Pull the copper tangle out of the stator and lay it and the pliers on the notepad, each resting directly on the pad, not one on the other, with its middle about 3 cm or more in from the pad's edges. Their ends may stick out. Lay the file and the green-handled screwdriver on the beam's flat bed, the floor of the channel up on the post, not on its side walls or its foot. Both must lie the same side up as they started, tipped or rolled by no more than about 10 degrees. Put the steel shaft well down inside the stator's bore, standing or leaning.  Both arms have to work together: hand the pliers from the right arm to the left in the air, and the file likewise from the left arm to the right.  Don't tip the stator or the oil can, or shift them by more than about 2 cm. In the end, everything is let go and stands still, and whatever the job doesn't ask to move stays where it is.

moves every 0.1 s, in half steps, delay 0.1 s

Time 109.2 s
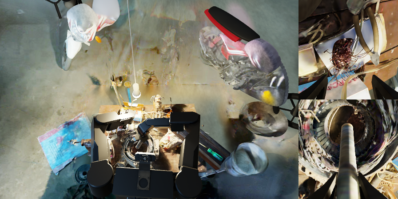C557 R482808359495600500443497582029e556731362 L440839409459591503410459516061e419747367

R504580496499496490490
R504572496499498490490
R505570490497498490490
R506564494499498492490
R504560498499498492490
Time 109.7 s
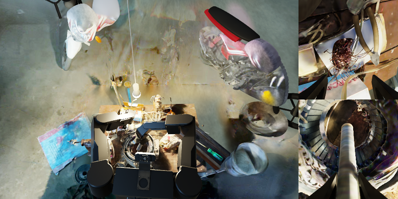C557 R481822360500600501441499580029e550739362 L440839409459591503410459516061e419747367

R507544491498498494490
R507538491
R508538493
R508538493500498494490
R507536489500498494490
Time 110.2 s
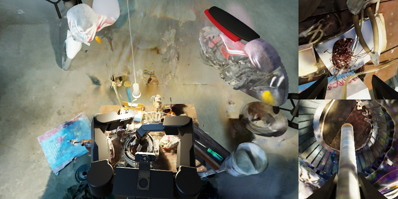C557 R481828360502600501440500580029e548742362 L440839409459591503410459516061e419747367

R505528488
R507526489
R507528491
R510530493
R507530489
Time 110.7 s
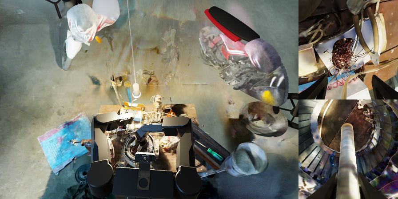C557 R481830360502600502440500580029e547744362 L440839409459591503410459516061e419747367

R507528489
R507522489498498496516
R507518489498498496516
R507516489498498496515
R509516491
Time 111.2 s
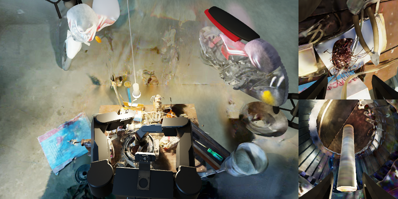C557 R481832360502600501440500580043e546745362 L440839409459591503410459516061e419747367

R509518491
R509518491
R507516491
R508514493
R506508496
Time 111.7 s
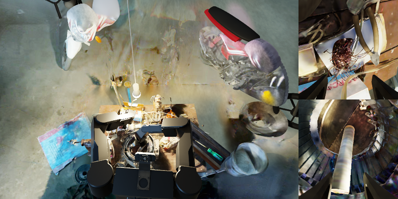C557 R481833359503600500440502580043e546746362 L440839409459591503410459516061e419747367

R504502500
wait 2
R502494500
R502486500
R502464500
R500442500
R498412506
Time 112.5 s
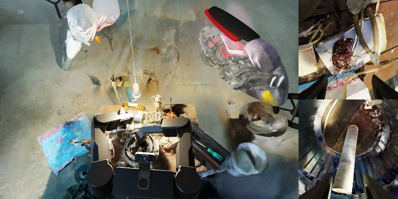C557 R482828358505600499439504579043e547742362 L440839409459591503410459516061e419747367

R497396510
R495392510
R494396506
R496420504
R498438504
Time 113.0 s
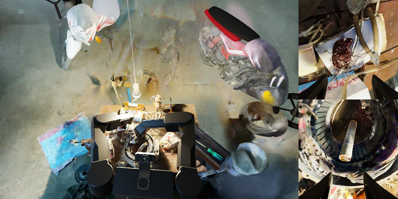C557 R482808359505600500439503579043e549730363 L440839409459591503410459516061e419747367

R498464500e500460500
R498478502e498470500
R502486504
R500492496
R500492496
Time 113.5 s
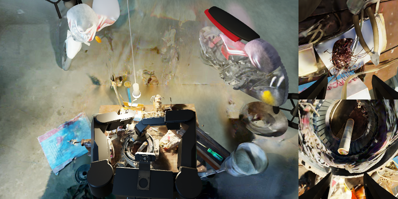C557 R482806360504600501439502579043e549725363 L440839409459591503410459516061e419747367

R500492496
R500492500
R500494500
hold
hold
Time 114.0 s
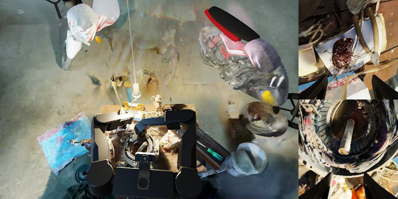C557 R482805359504600500439502579043e549724363 L440839409459591503410459516061e419747367

hold
hold
hold
hold
hold
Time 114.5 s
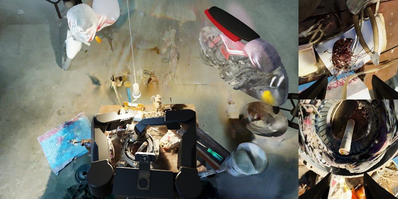C557 R482805359504600500439502579043e549724363 L440839409459591503410459516061e419747367

hold
hold
hold
hold
hold
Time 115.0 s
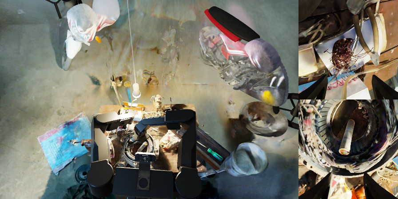C557 R482805359504600500439502579043e549724363 L440839409459591503410459516061e419747367

hold
hold
hold
hold
hold
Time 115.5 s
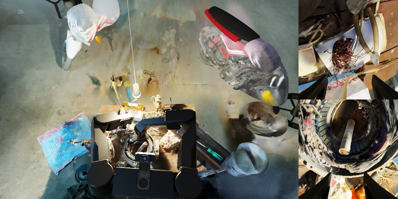C557 R482805359504600500439502579043e549724363 L440839409459591503410459516061e419747367

done
